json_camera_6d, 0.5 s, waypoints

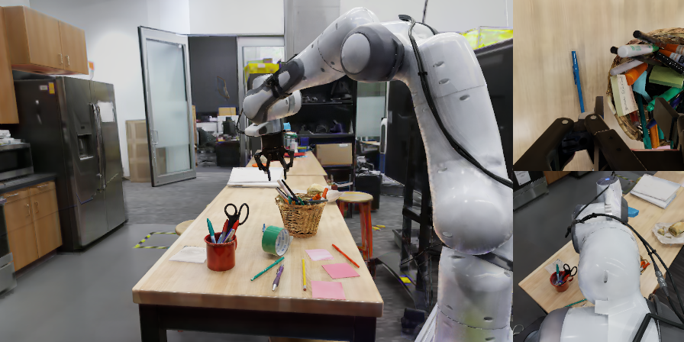R 73 22 1138, 14 94 31, 98 -9 -18, 48. Camera 421, -1 -98 -18
{"arm": {"position": [0.073, 0.022, 1.138], "rotation": [0.143, -0.330, 0.933, 0.979, -0.090, -0.182], "gripper": 0.048}}

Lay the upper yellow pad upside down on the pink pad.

{"arm": {"position": [0.083, 0.083, 1.157], "rotation": [0.122, -0.321, 0.939, 0.981, -0.105, -0.163], "gripper": 0.048}}
